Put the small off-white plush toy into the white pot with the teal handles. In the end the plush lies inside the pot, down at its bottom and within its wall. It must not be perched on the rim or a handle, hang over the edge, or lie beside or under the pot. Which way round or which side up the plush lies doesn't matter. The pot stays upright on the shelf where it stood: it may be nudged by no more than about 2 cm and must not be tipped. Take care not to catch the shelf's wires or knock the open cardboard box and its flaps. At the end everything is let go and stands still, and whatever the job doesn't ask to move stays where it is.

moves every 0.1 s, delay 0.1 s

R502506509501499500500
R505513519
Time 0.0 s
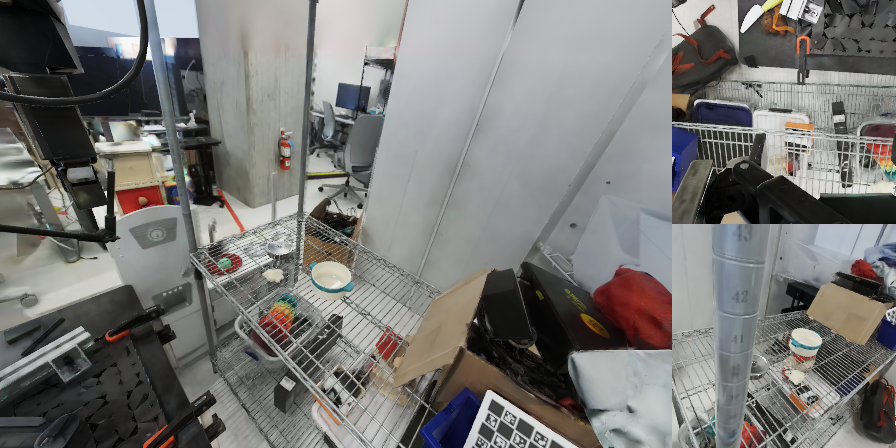C530 R442539309515598489426519564088e343472235

R508521531503498500500
R510527539503497501500
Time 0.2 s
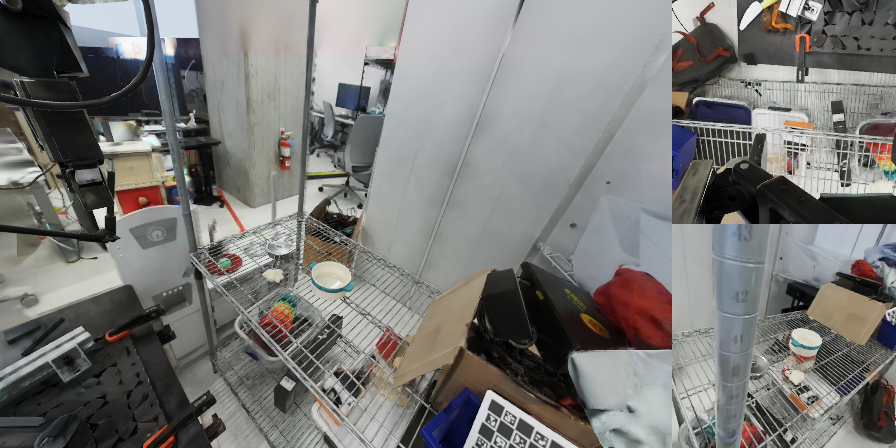C530 R443541312516598490425519563088e345471236

R509527539503498501500
R509528540504498501500
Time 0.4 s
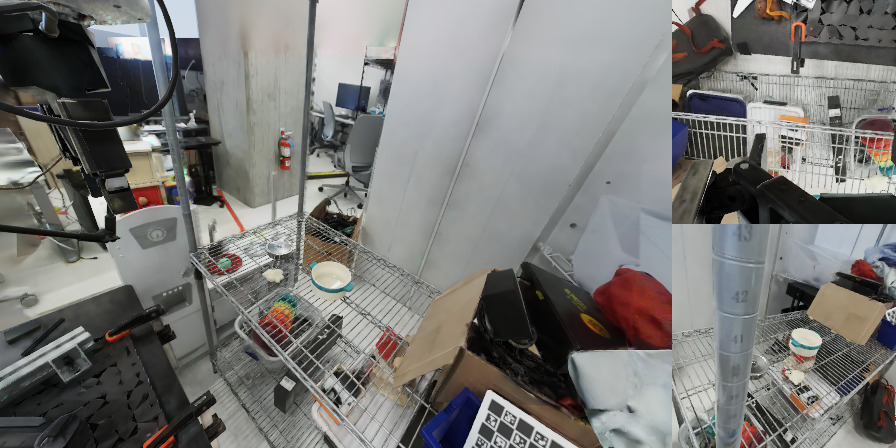C530 R444545317516598491423518561088e348469238

R510529542504498501500
R510529543504498501500
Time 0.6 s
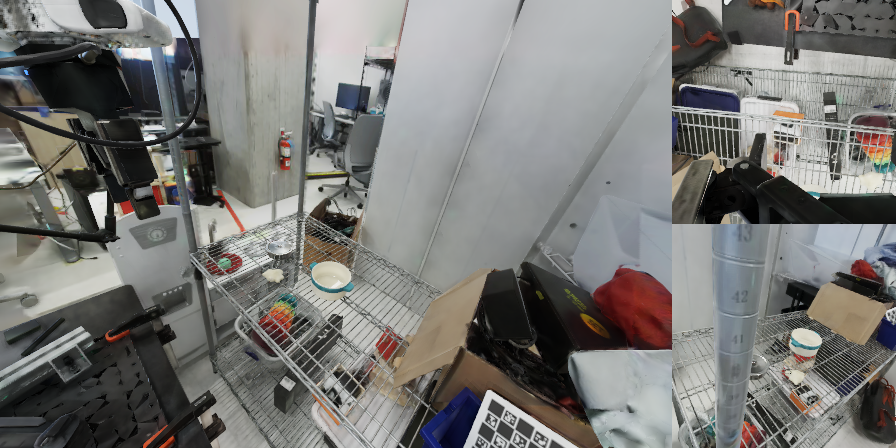C530 R446549323516598493422517560088e352466242

R507522533503499501500
R507523534504499501500
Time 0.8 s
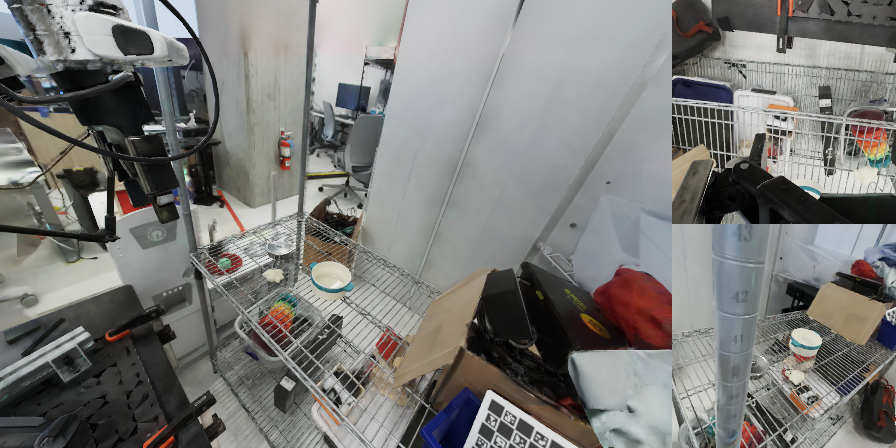C530 R447554328516599494421516559088e356464245

R508522536504499501500
R510524541505499501500
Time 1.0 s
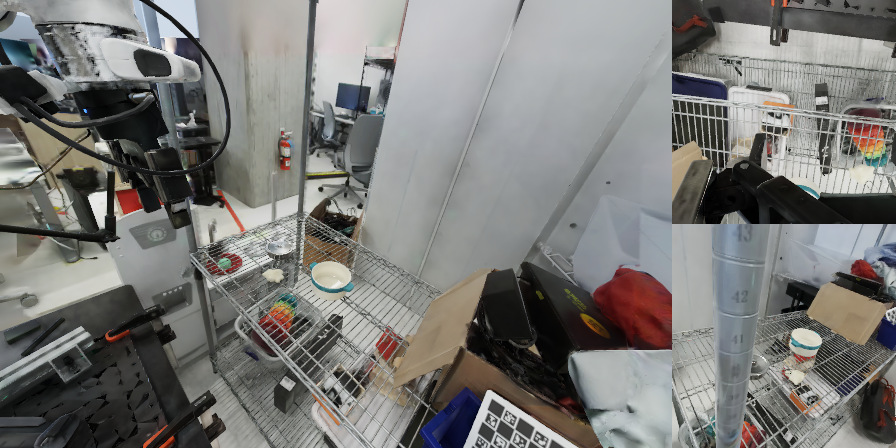C530 R448557332516599496420515558088e359463248

R508519533504500501500
R509521535503499501500
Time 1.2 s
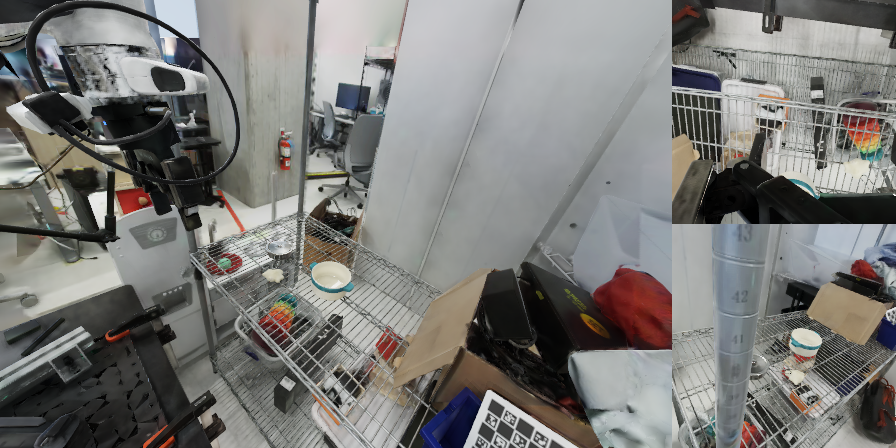C530 R449561336516599498420514558088e362461251

R510523537504499501500
R511526542504498501500
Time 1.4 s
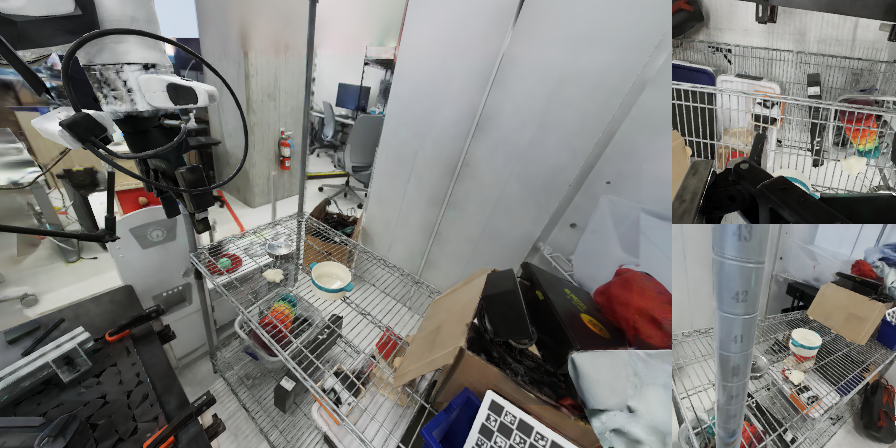C530 R450564340516599499419513557088e366460255

R508521534503499501500
R509523535503499501500
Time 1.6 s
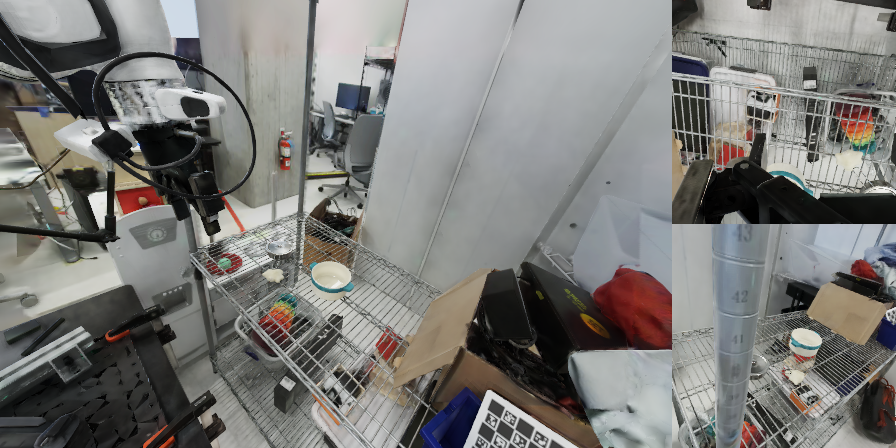C530 R451568345515599501418512556088e369459259

R510524537504499501500
R511527541505499501500
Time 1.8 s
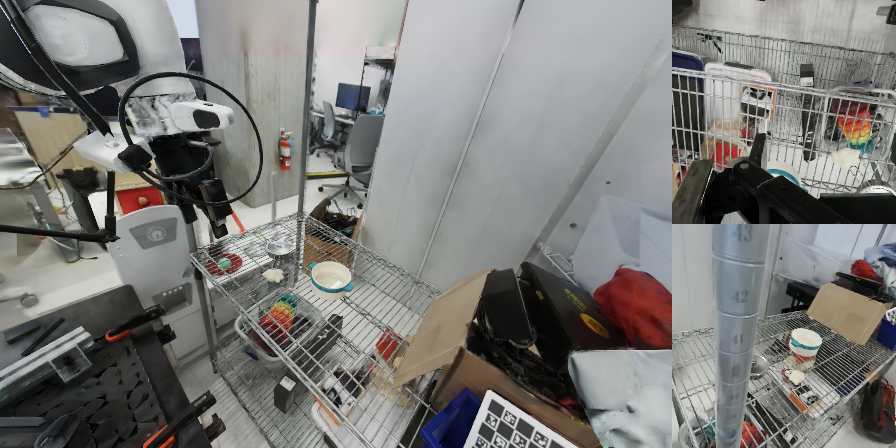C530 R452572349515599502417512555088e373459263

R508522534504500501500
R509524534504499501500
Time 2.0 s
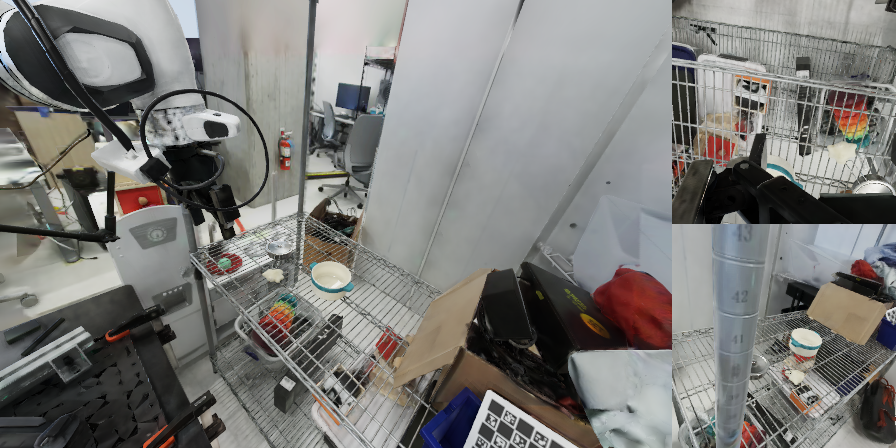C530 R454576354515599504417511554088e377459267

R510526536504499501500
R511529540504498501500
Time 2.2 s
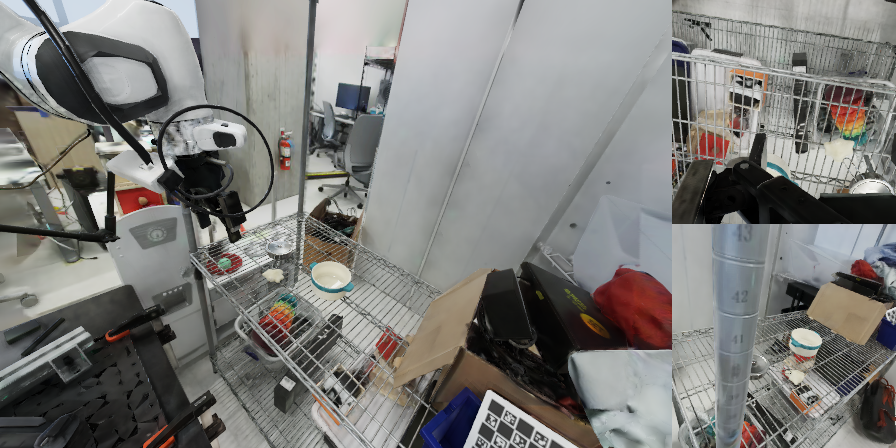C530 R455579358515599505416510553088e380459271

R508523533503499501500
R509526534504499501500
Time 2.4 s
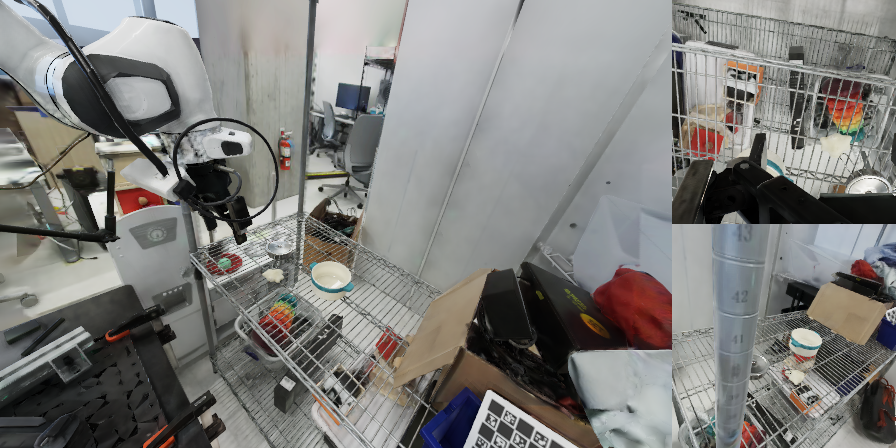C530 R456584362514599506415509552088e384460276

R510527536504499501500
R511530538505498501500
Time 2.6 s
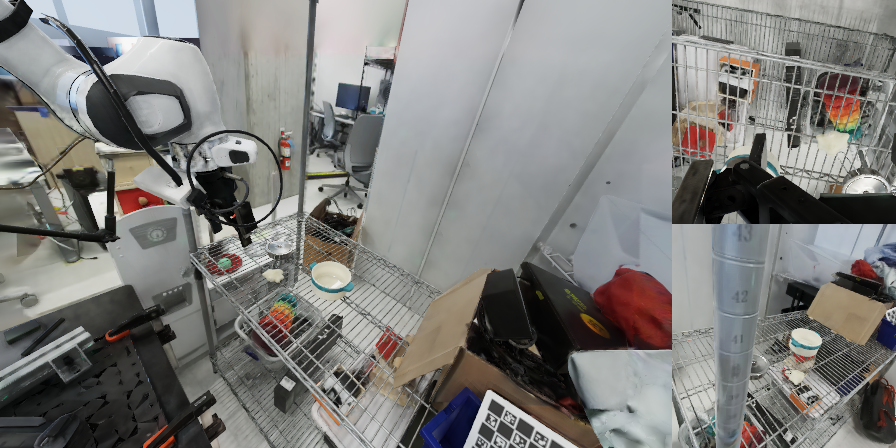C530 R457587366514599508415508552088e388461280

R509524532504499501500
R509527532504498501500
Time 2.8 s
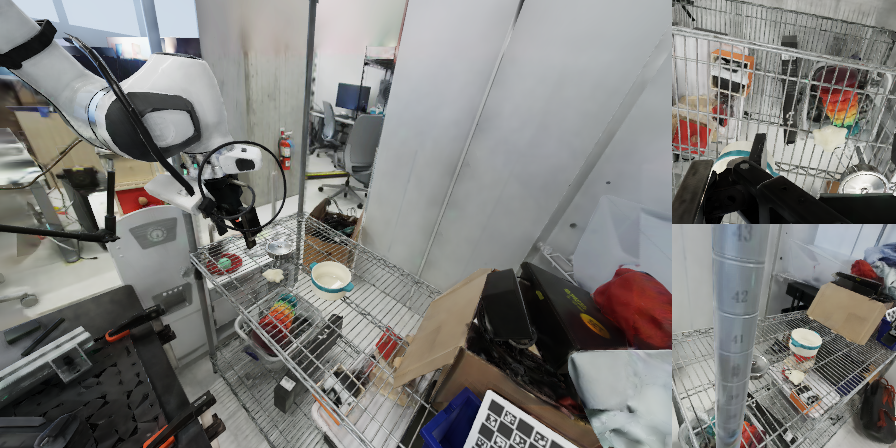C530 R458592370514599510414507551088e391463284

R510529534504497500500
R510532537505497500500
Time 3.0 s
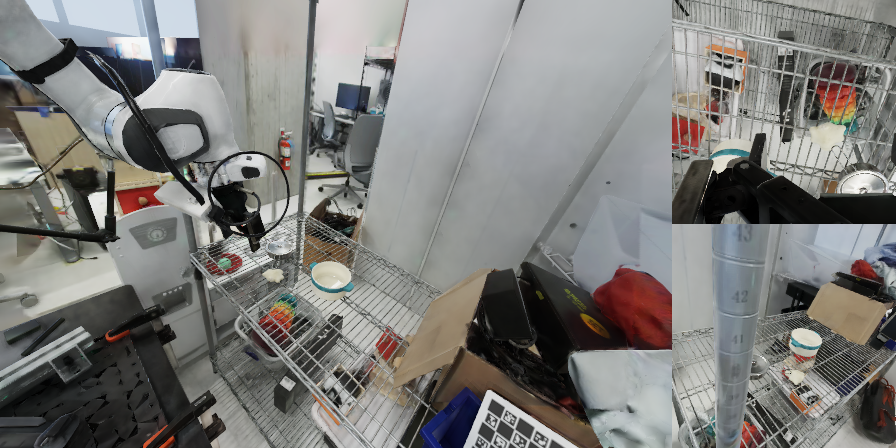C530 R459596374514598511414506551088e395464288

R509526530504497500500
R509529530503497501500
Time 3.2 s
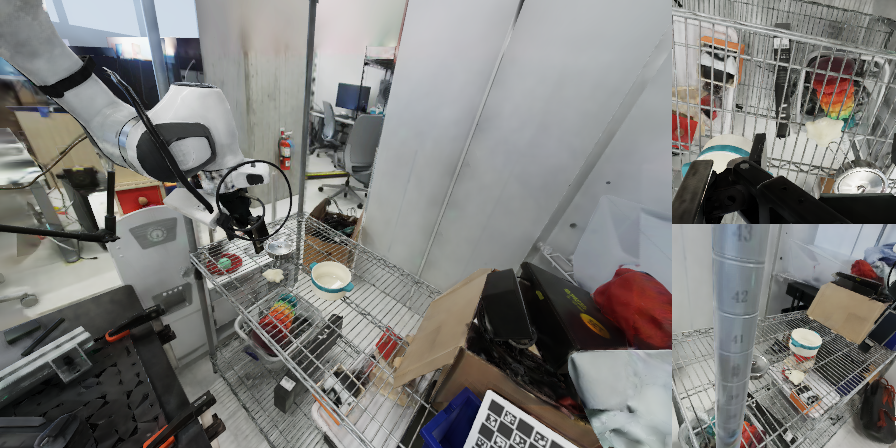C530 R459599377514598513413506550088e397466292

R511530531504497501500
R512534535504496500500
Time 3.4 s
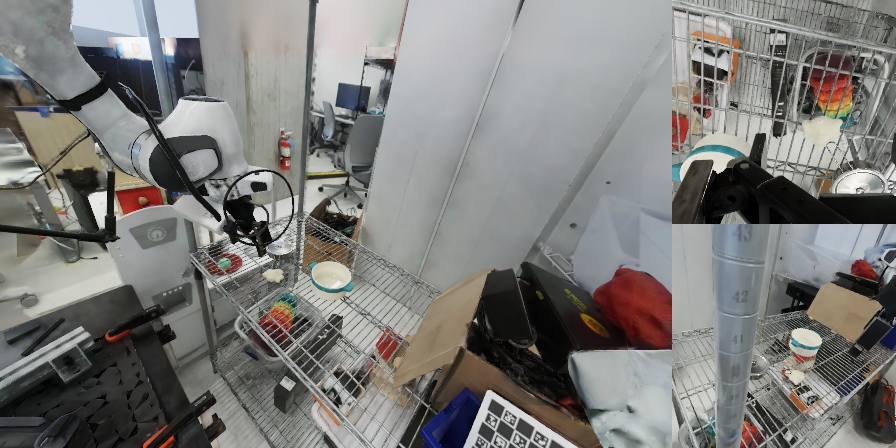C530 R460604381513598514413505549088e401469296

R510527529504497500500
R510530529504496500500
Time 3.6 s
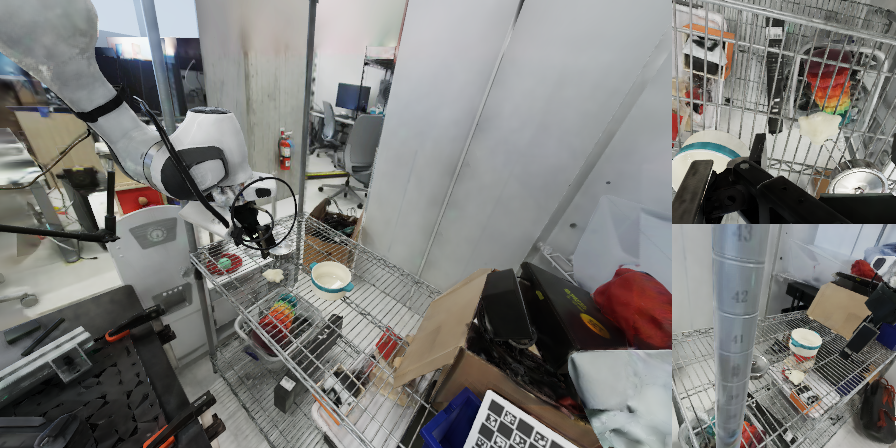C530 R461609385513598515412504548088e404472300

R510532530504496500500
R510534531504496500500
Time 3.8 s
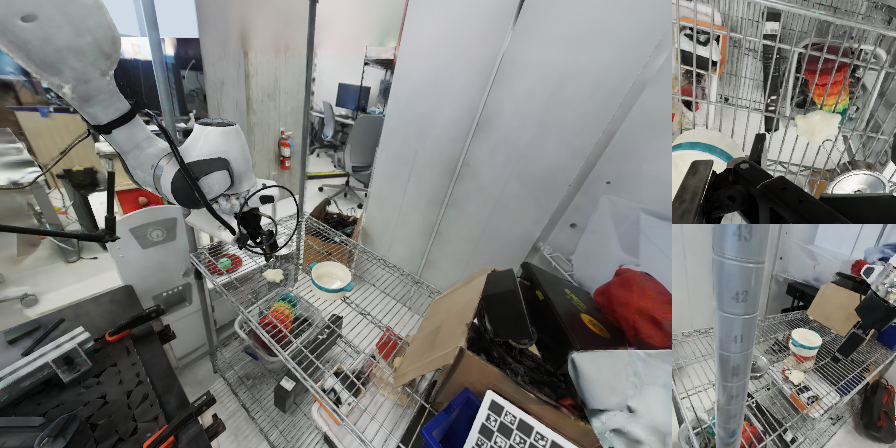C530 R462614388512598517411503546088e407476304

R510528526504497500500
R509527524504497500500
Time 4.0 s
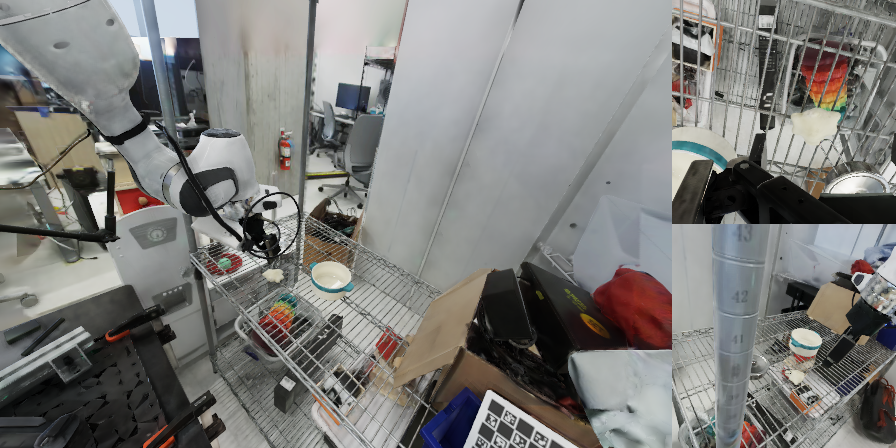C530 R463619392512598518411502545088e410479307

R509523521504497500500
R508519519504497500500
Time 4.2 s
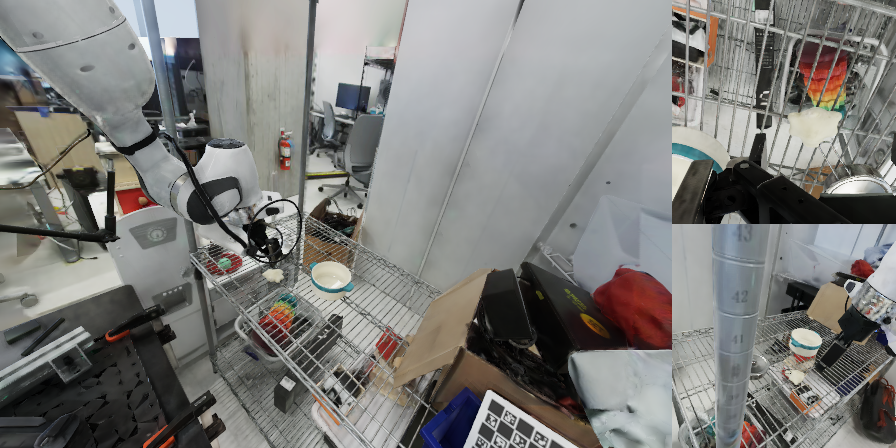C530 R463623394512597519410502544088e412482310

R508516516503498500500
R508513514503498500500
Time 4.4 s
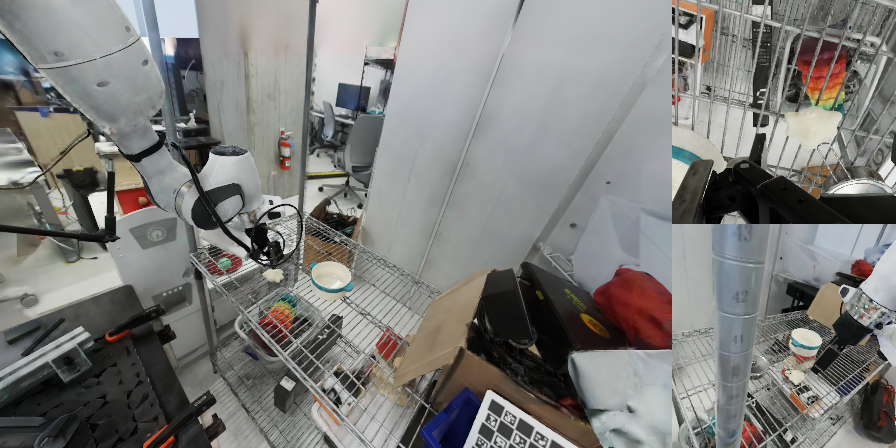C530 R464626396511597520410501543088e413485312

R507510512503498500500
R507508511503498500500
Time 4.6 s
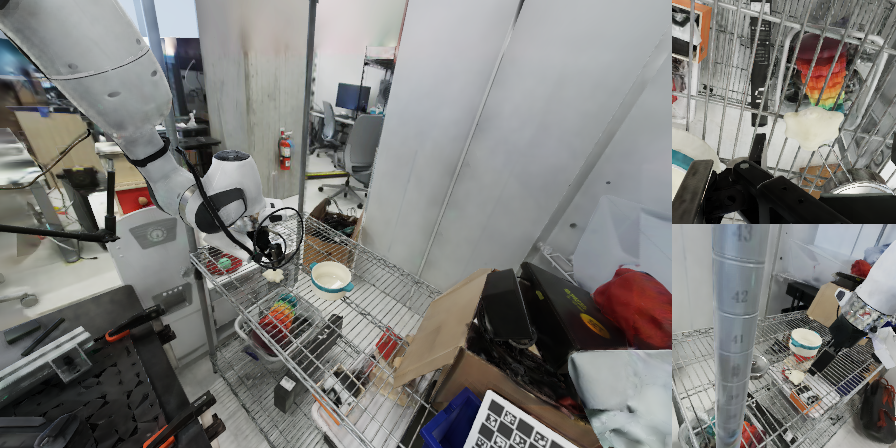C530 R464628397511597521410501543088e415487313

R506507510503499500500
R506507509
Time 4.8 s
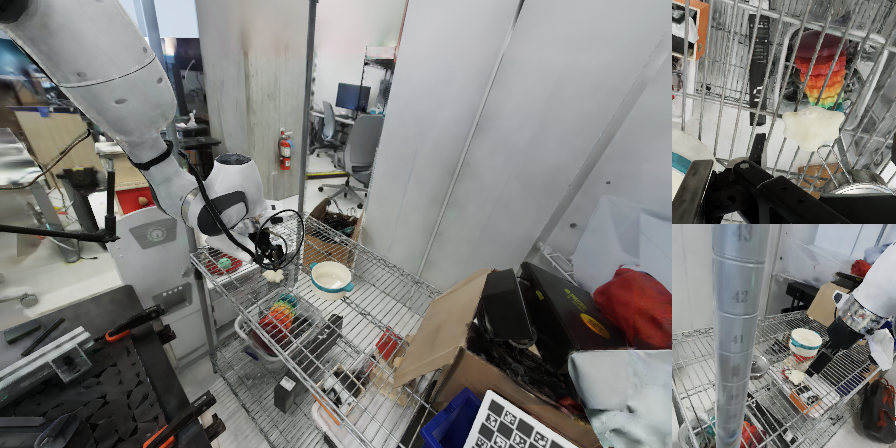C530 R464629398511597521410501543088e415488314

R506507509
R505505508
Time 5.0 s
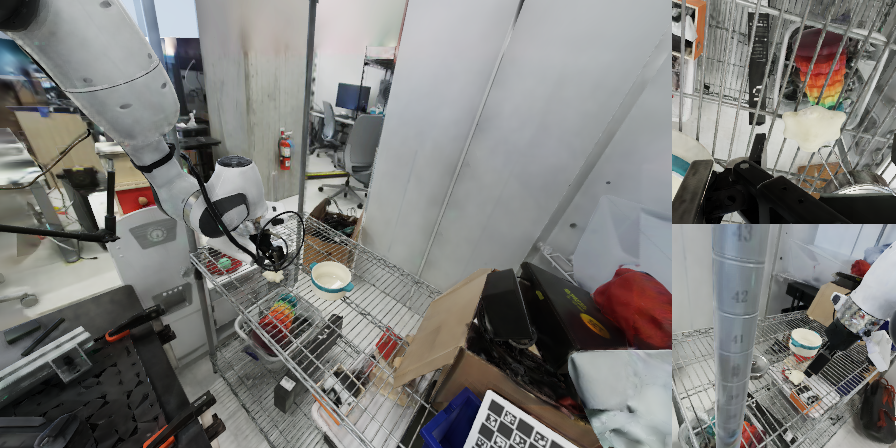C530 R465631399511597521410501543088e416489314

R505502507
R504500506
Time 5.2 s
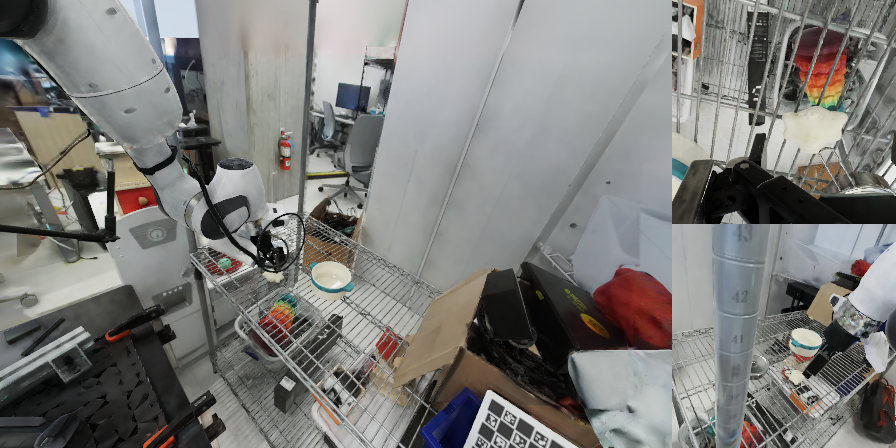C530 R465632399511597522410501543088e416490315

R504498505
R503497504
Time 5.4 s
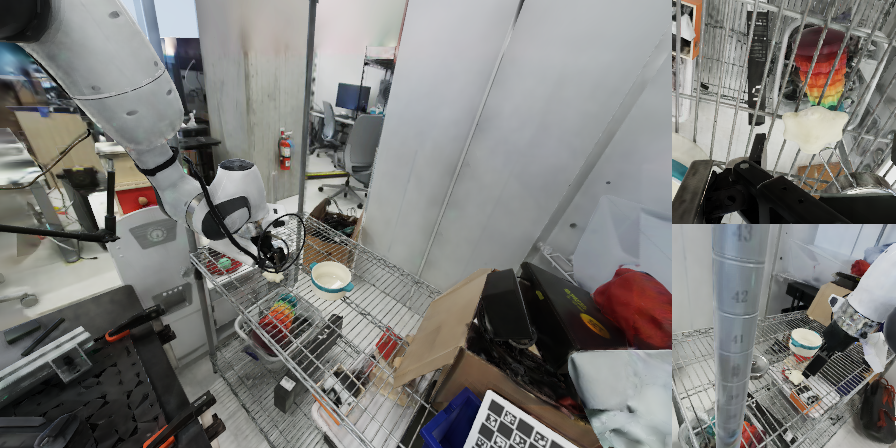C530 R465632399511597522410501543088e417490315

R503497504
R502498503
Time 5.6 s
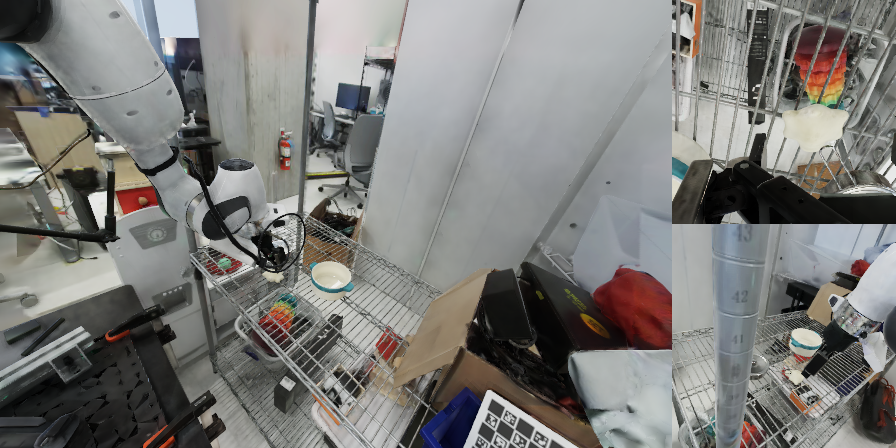C530 R465631400511597522410500543088e417490315

R502499502
hold
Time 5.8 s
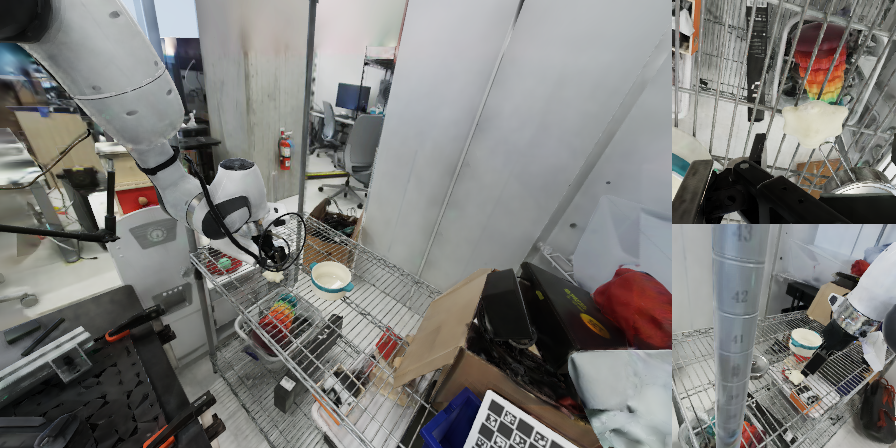C530 R466631400511597523409500542088e417490315

hold
hold
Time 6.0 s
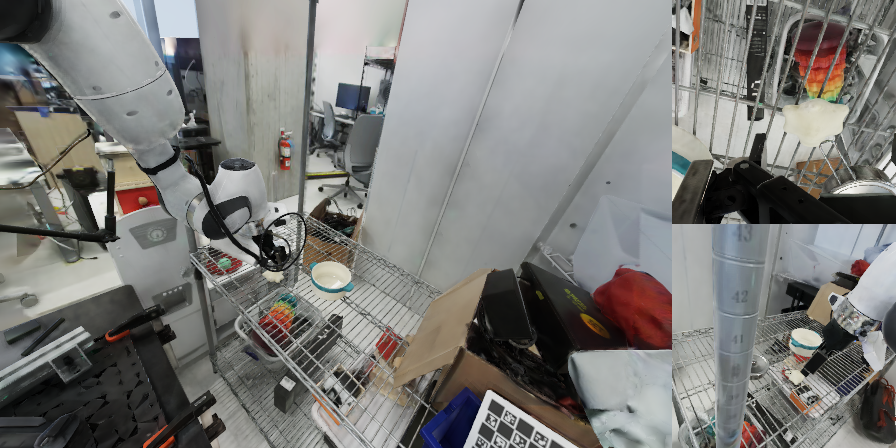C530 R466631400511597523409500542088e417490315

hold
hold
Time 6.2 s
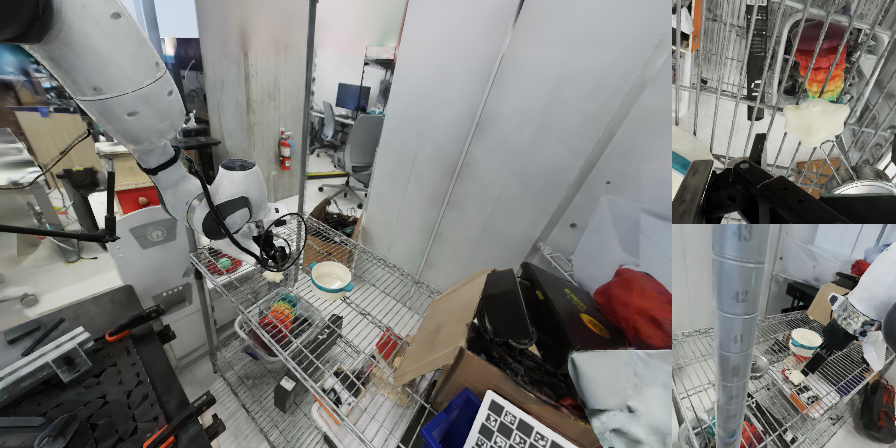C530 R466631400511597523409500542088e417490315

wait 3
R503510507
R506519514500501500500
R506519513
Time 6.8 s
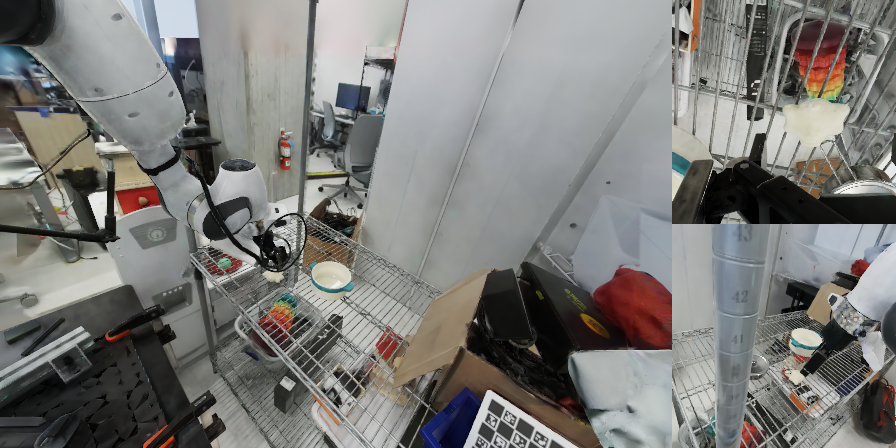C530 R466632401511597523409500542088e417491315

R506524514
R505525513500502500500
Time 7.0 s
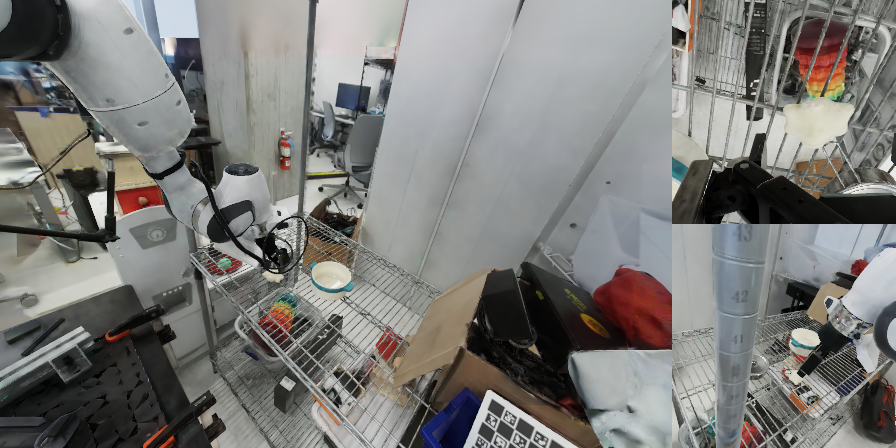C530 R467635403510597523409499542088e419495317

R505524513
R505521512500503499500
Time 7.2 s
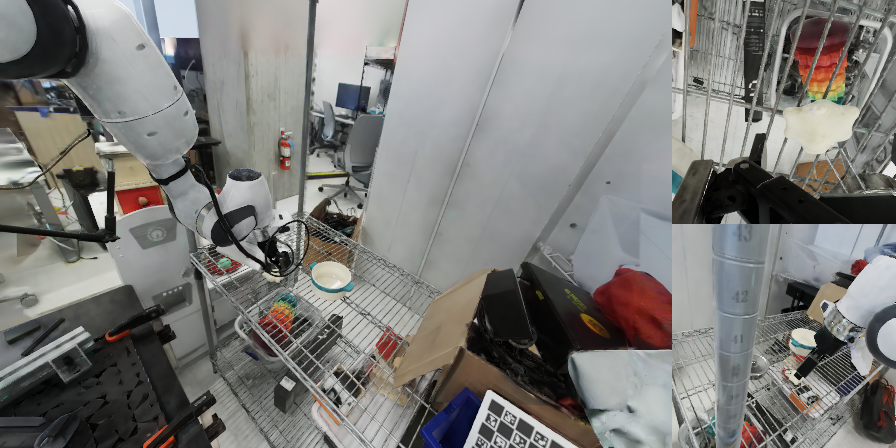C530 R468639404510597524410499543088e420498319

R504516509
R504513507
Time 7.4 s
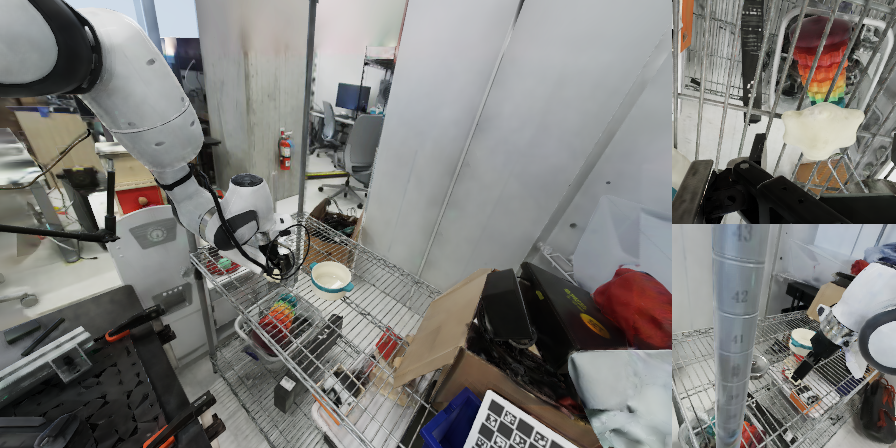C530 R468641405510597524410499543088e421500320

R504511506
R504510505
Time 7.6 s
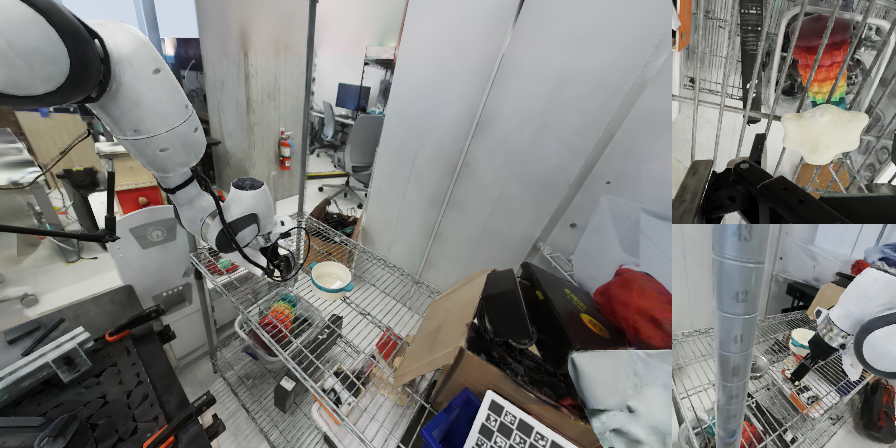C530 R468644406510597524410499543088e421502321

R504509504
R503509504
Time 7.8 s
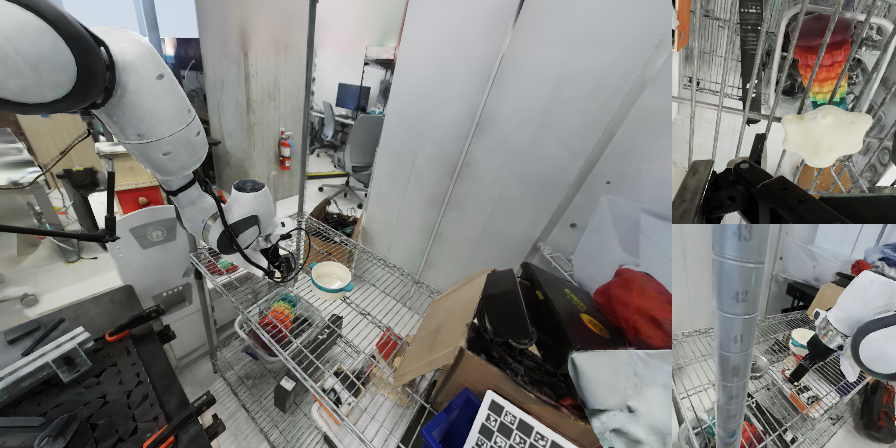C530 R469645407510597524410499543088e422503322

R502508503
R502506503
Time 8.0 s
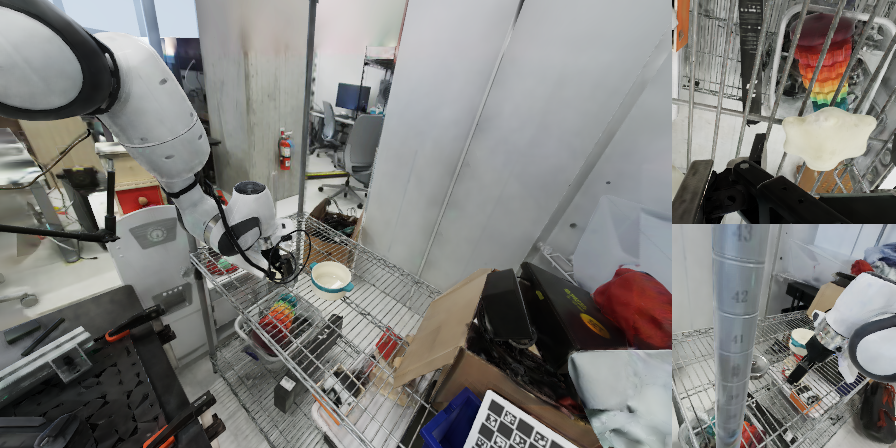C530 R469646407510597524410499543088e422504322

R502504502499502499460
R502502501499502499460
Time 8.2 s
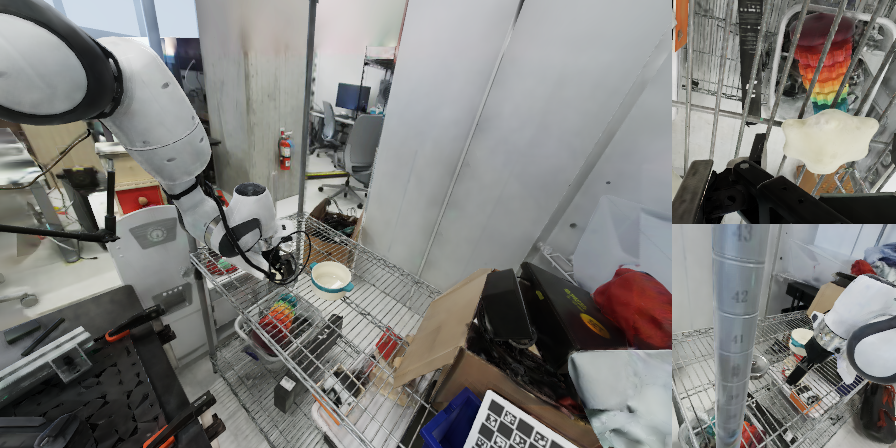C530 R469647408510597524410499543086e422505323

R501501501499502499460
R501500500499502499460
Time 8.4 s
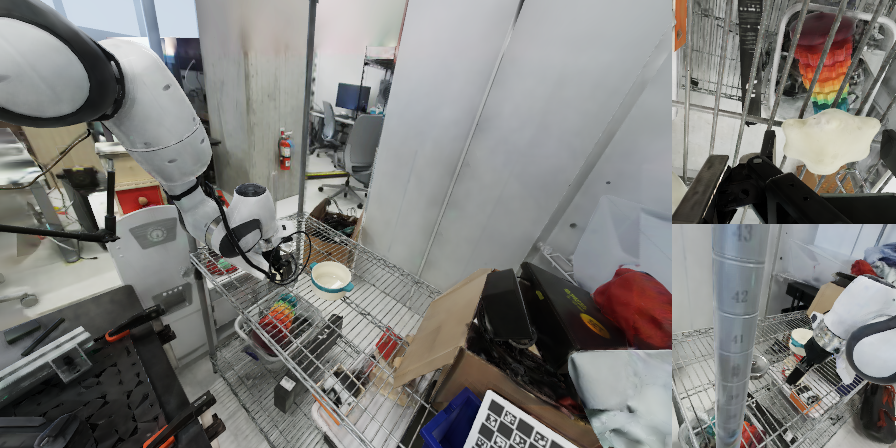C530 R469647408510596524410499543067e422505323

R501500500499502499460
R500500500499502499460
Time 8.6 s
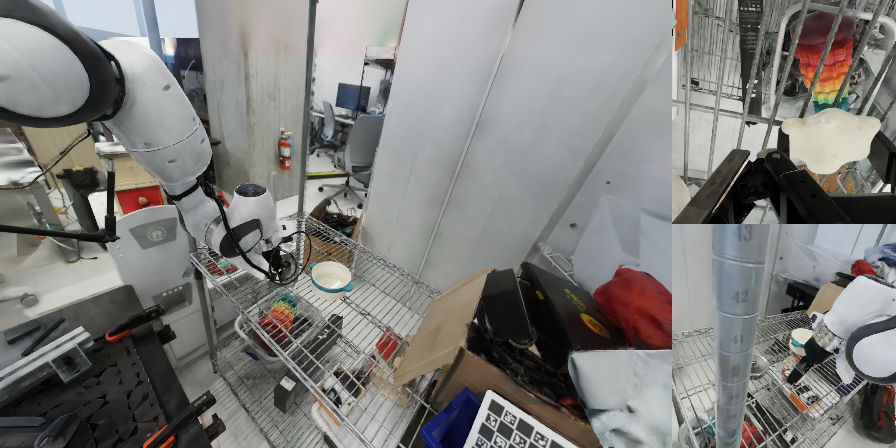C530 R470647408511596524410499544053e422506323

R500500500499501499460
R499500499499501499460
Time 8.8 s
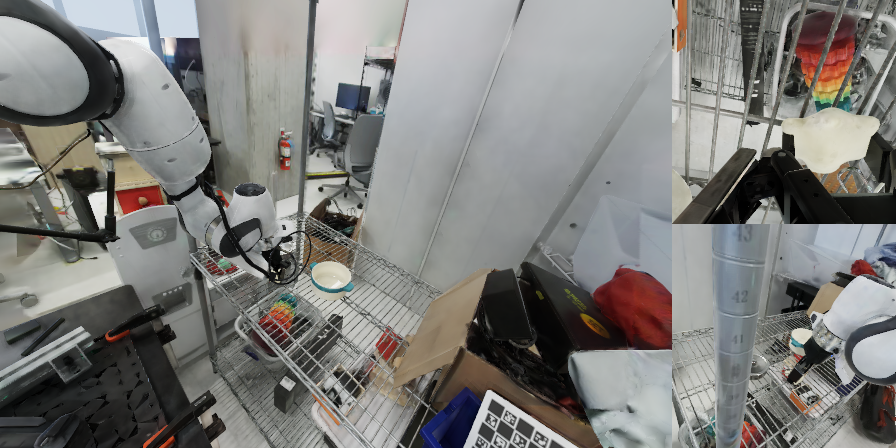C530 R469647408511597523411500545051e421506324

R500500499500500500460
R500500499500500500460
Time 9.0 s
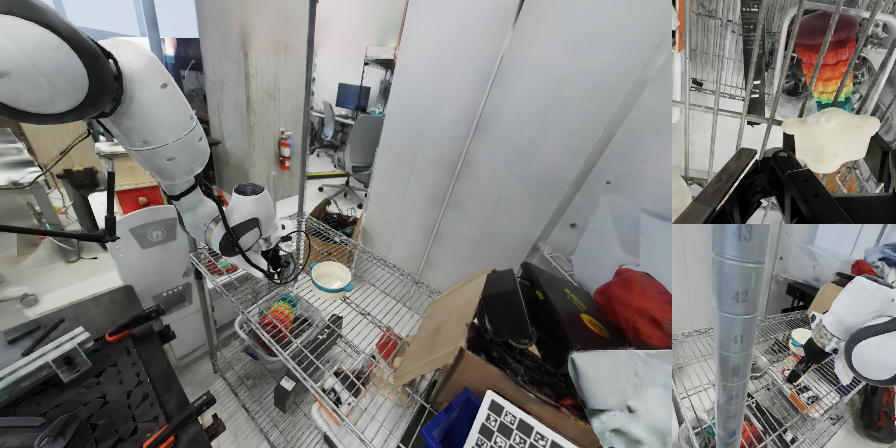C530 R469647408512597523411500545051e421506324

hold
hold
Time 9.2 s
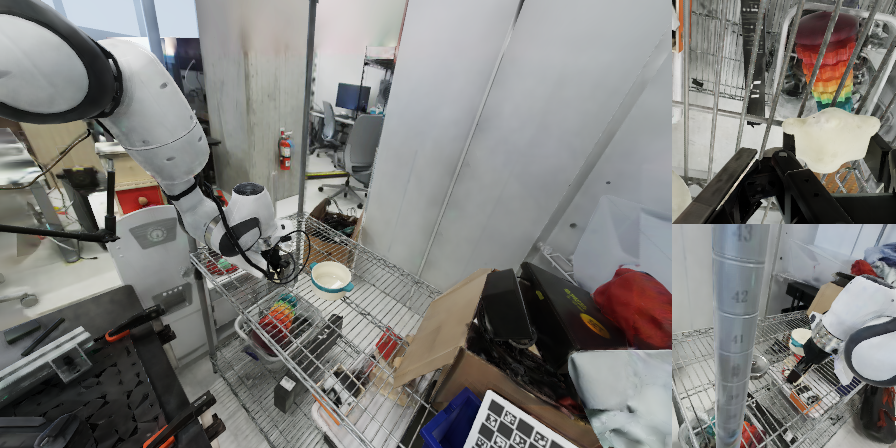C530 R470647408512597523411500545051e421506324

hold
hold
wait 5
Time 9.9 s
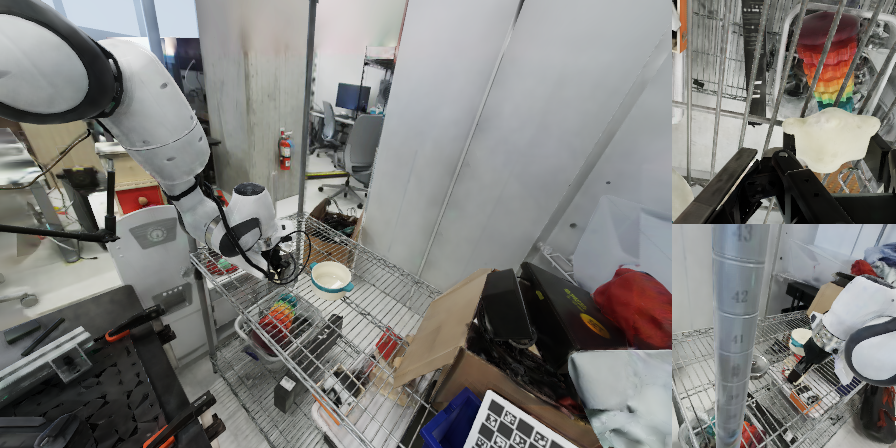C530 R470647408512597523411500545051e421506324

hold
hold
R501497493
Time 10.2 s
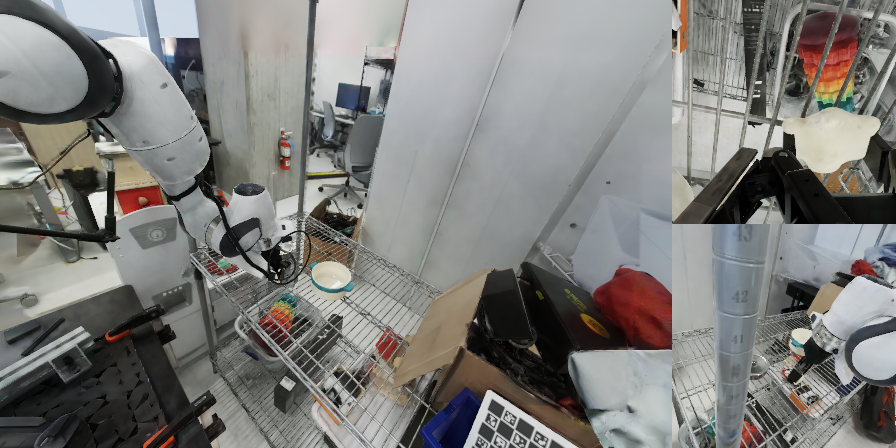C530 R470647408512597523411500545051e421506324

R503495487
R505487480
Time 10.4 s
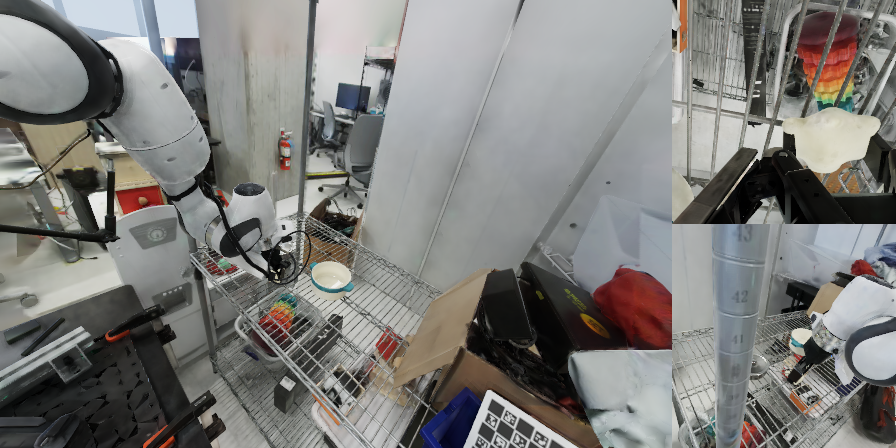C530 R470647407512597523411500545051e421505323

R506479475
R509463474498499501490
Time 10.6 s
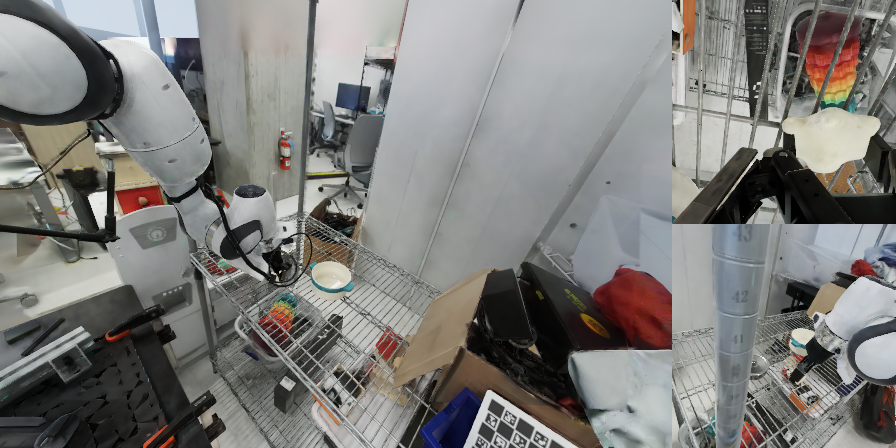C530 R472647405512596524411500546051e422504322

R512449475497498501490
R522438481493498503490
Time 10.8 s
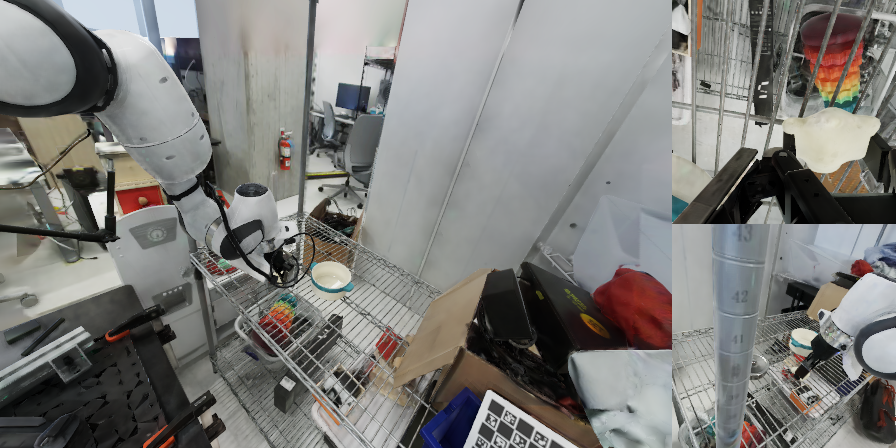C530 R474642402512596524412500547051e423501319

R530431485490498504490
R536442491490498505490
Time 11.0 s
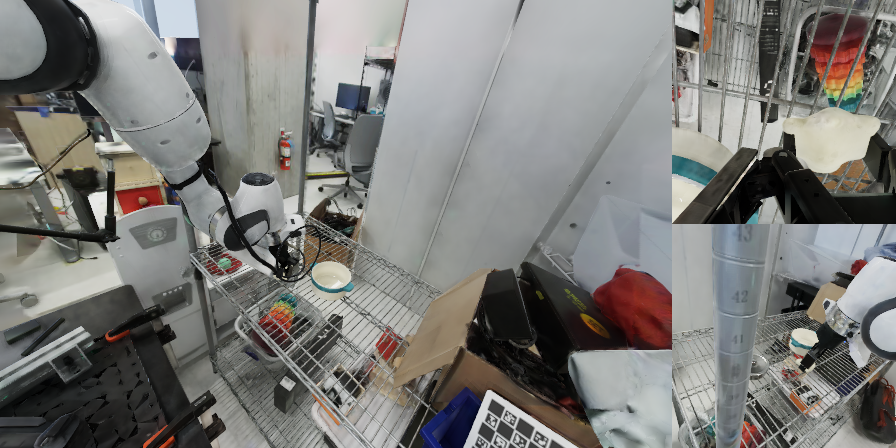C530 R479633400511597520412500547051e423496315

R540456497491497505490
R541471502492497505490
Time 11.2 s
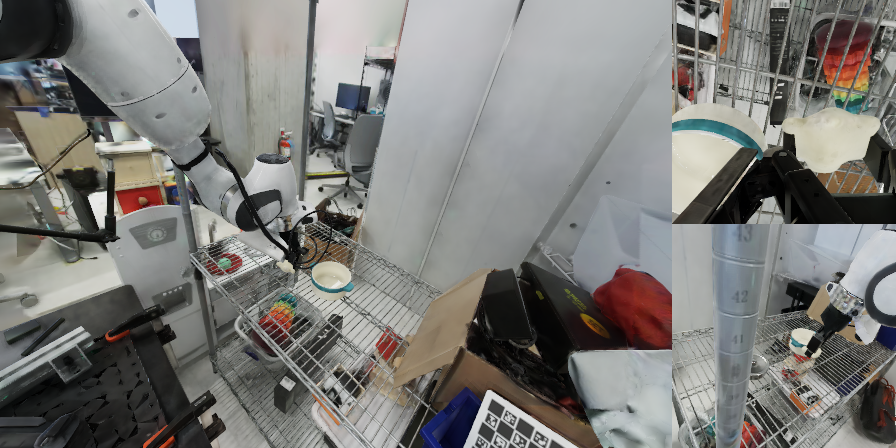C530 R485624399509598515412501547051e423493313

R530487504494498504490
R532498508495498504490
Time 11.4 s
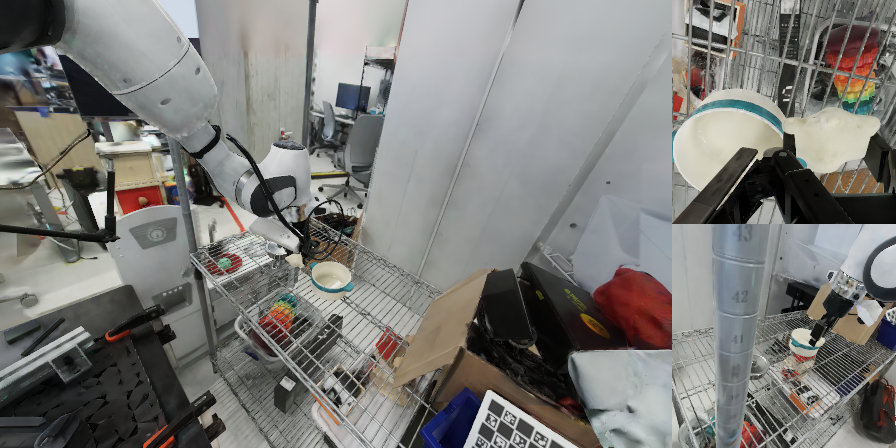C530 R491620398508599512412501547051e424493312

R536506511495498504490
R541509512494498504490
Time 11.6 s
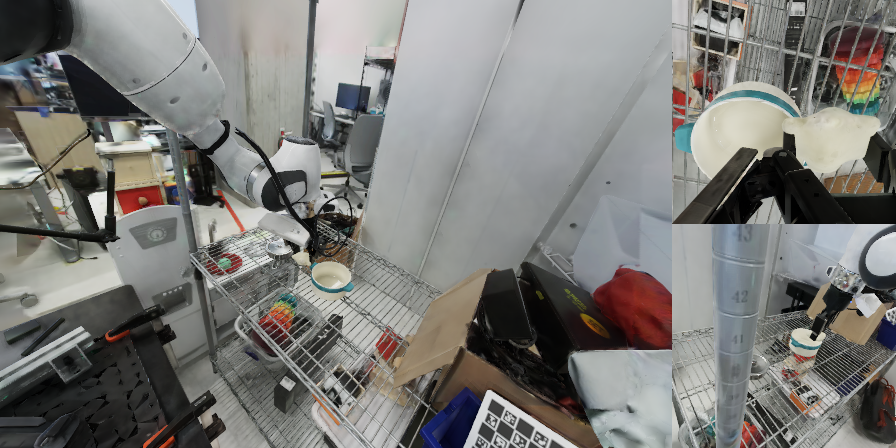C530 R495619398506599510412501547051e426496312

R538509512495498504490
R534512511495497503490
